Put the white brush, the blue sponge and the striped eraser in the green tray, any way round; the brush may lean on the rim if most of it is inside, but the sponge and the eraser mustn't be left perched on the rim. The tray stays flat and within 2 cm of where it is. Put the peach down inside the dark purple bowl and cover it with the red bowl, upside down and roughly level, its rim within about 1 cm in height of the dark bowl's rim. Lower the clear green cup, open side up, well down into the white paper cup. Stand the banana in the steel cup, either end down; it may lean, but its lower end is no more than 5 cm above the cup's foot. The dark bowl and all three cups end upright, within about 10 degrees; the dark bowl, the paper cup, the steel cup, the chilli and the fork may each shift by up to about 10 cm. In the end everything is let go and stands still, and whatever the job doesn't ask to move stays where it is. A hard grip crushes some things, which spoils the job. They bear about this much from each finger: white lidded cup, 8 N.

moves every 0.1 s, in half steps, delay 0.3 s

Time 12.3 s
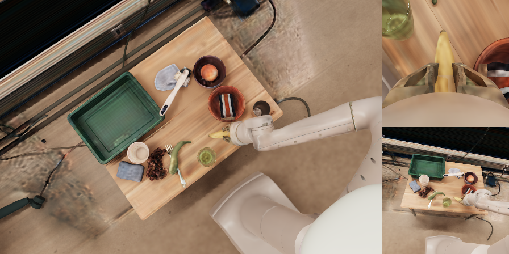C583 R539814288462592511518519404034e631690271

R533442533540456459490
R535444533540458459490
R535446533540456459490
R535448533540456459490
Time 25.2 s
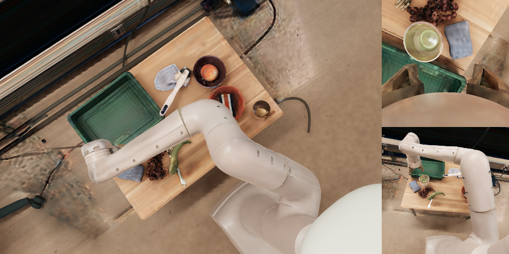C583 R430789250512599496542499591111e518702269

R517632481495466483500
R524624491496478486500
R523604493499490491500
R513556498e487514495
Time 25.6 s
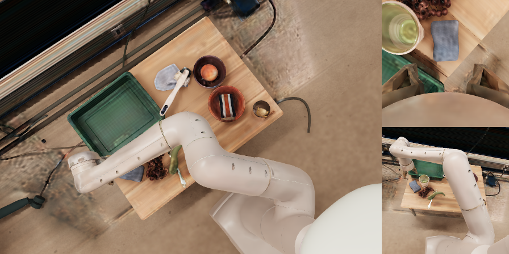C583 R427807242521598496521500598111e506709262

R508522501e494498494
hold
R499498497
hold
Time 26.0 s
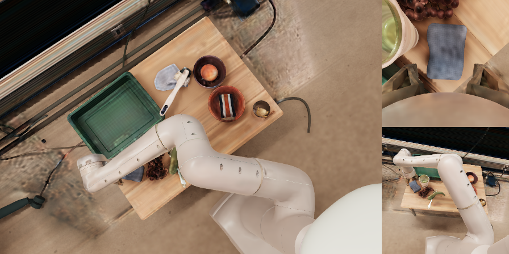C583 R430820242525597496517500599111e502715262

hold
R503516497
R508534496
R511544498
R513544498
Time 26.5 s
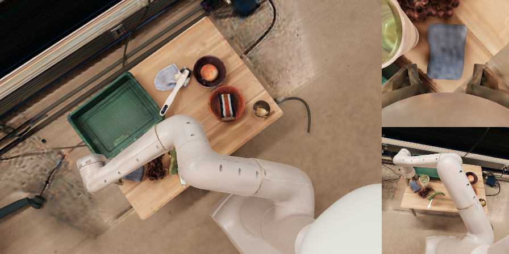C583 R430820241524597496516500599111e502715261

R511540500
R510536501
R506522500498500499460
R504510501498500499460
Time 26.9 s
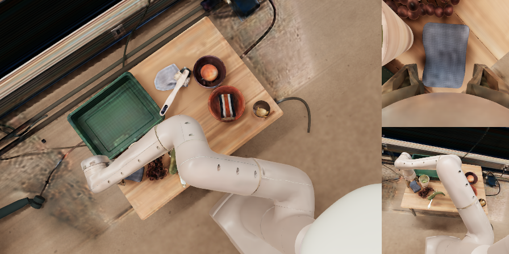C583 R432828241524597496516500599111e501718262

R502502501500500500460
R502502501500500500460e499494496
R502502501500500500460
R500500500500500500460
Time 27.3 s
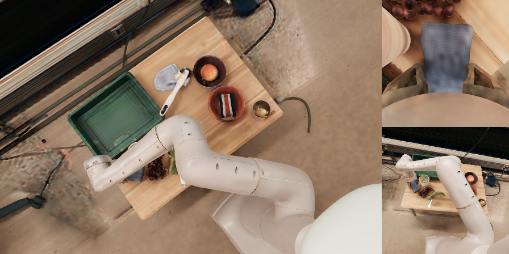C583 R432831241524597496516500599077e501719262

R500500500500500500460
hold
hold
hold
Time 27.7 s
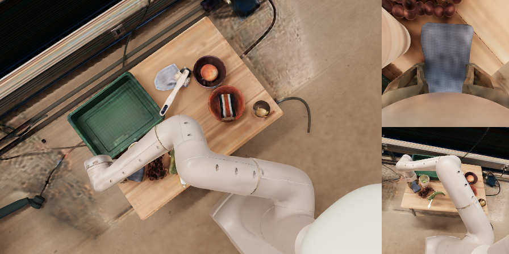C583 R432831241524597496516500599077e501718262

hold
R497474497
R493448495
R487410494501508503490
R484386492501514504490
R481368493502524507490
R480362495504532508490
R481360500504532508490
